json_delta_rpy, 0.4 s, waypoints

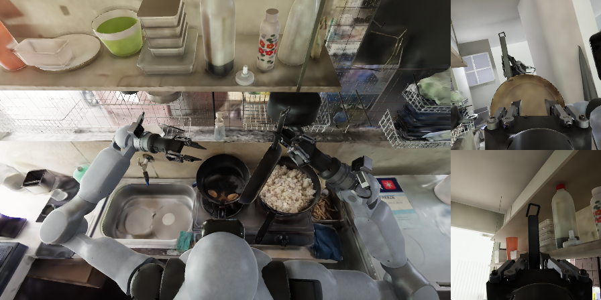R 318 -142 762, 36 82 45, 89 -44 8, 19. L 336 80 639, -34 -93 10, -92 31 -24, 39. Camera -98 -18 1174, 64 3 -76, 2 -100 -2

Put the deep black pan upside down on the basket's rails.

{"right": {"position": {"x": 24.1, "y": -156.5, "z": 53.2}, "rotation": {"roll": 5.9, "pitch": 0.8, "yaw": -16.9}, "grip": 0.00}, "left": {"position": {"x": -0.2, "y": 0.6, "z": 0.0}, "rotation": {"roll": -0.1, "pitch": -0.2, "yaw": 0.0}, "grip": 0.45}}
